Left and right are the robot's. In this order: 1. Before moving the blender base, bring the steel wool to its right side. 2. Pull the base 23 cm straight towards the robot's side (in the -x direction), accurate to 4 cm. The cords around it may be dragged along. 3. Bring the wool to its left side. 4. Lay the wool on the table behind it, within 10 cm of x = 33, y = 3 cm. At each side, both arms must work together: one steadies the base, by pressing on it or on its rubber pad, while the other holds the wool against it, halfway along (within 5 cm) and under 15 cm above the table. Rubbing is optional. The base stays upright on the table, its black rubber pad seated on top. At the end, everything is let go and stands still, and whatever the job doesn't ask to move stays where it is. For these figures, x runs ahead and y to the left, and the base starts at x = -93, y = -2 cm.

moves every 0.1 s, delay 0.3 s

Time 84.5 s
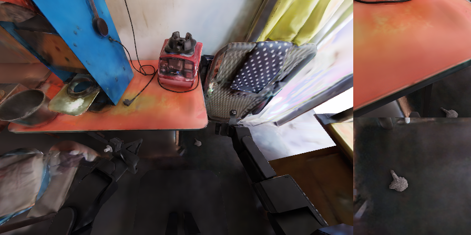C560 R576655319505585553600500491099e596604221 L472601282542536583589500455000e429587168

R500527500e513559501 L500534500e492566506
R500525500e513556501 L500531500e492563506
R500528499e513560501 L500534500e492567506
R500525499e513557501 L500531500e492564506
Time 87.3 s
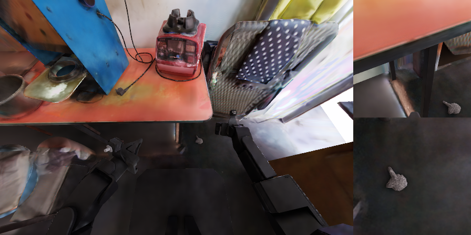C560 R576655319505585553600500491099e596604221 L472601282542536583589500455000e429587168

R500528500e513559501 L500534500e492566506
R500525500e513557501 L500531500e492563506
R500528499e513560501 L500534500e492567506
R500525499e513557501 L500531500e492564506
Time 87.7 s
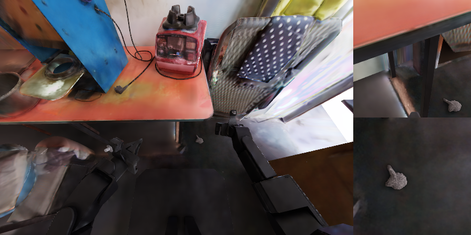C560 R576655319505585552600500491099e596604221 L472601282542536583589500455000e429587168

R500523499e513554501 L500528500e492561506
R500526499e513558501 L500532500e492565506
R500523500e513555501 L500530500e492562506
R500528499e513559501 L500534500e492566506
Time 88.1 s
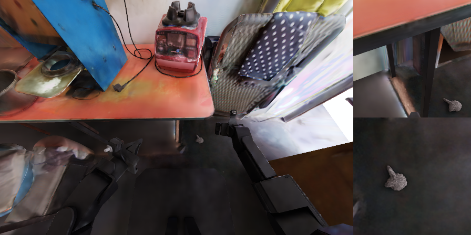C560 R576655319505585552600500491099e596604221 L472601282542536583589500455000e429587168

R500525500e513557501 L500531500e492563506
R500528499e513560501 L500535500e492567506
R500525499e513557501 L500531500e492564506
R500522499e513554501 L500529500e492561506
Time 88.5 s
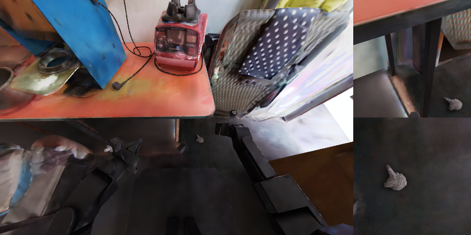C560 R576655319505585553600500491099e596604221 L472601282542536583589500455000e429587168

R500526499e513558501 L500532500e492565506
R500523500e513555501 L500530500e492562506
R500527500e513559501 L500534500e492566506
R500525500e513556501 L500531500e492563506
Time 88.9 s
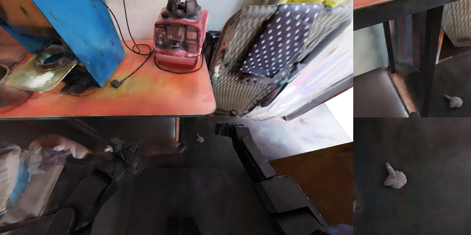C560 R576655319505585552600500491099e596604221 L472602282542537583589500455000e429587168

R500528499e513560501 L500534500e492567506
R500525499e513557501 L500531500e492564506
R500523499e513554501 L500528500e492561506
R500527499e513558501 L500532500e492565506
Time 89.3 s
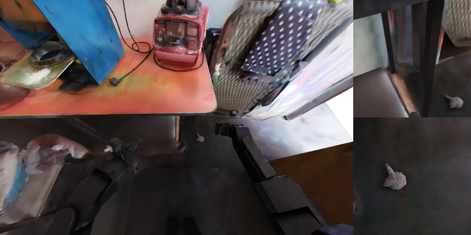C560 R576655319505585553600500491099e596604221 L472601282542536583589500455000e429587168

R500523500e513556501 L500530500e492562506
R500527499e513559501 L500534500e492566506
R500525500e513556501 L500531500e492563506
R500522499e513554501 L500528500e492561506
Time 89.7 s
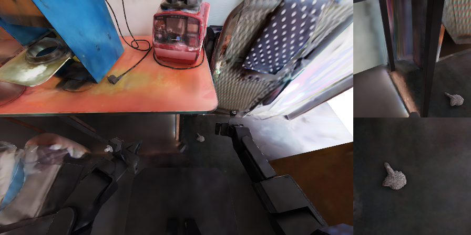C560 R576655319505585552600500491099e596604221 L472601282542536583589500455000e429587168

R500520499e513553501 L500526500e492559506
R500518500e513551501 L501525500e492557506
R500517501e513548501 L501522501e492555506
R501517501e513546501 L501521501e492553506
